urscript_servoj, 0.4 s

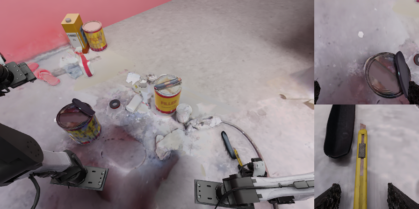R joints -81 151 44 11 -53 -97, 166 -471 20, 77 20 -61, 23 -97 -2, 50. L joints 41 74 84 -68 -4 -6, 222 493 465, 35 39 -85, 75 -66 0, 93. Camera -84 -40 868, 57 7 -82, 12 -99 0
servoj([-1.4061, 2.6281, 0.7631, 0.1863, -0.9297, -1.6877]) # right
rq_move(119) # right
servoj([0.7231, 1.2891, 1.4613, -1.1844, -0.0611, -0.1080]) # left
rq_move(2) # left

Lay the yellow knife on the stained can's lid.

servoj([-1.4095, 2.6740, 0.7688, 0.2341, -0.9248, -1.6912]) # right
rq_move(121) # right
rq_move(1) # left
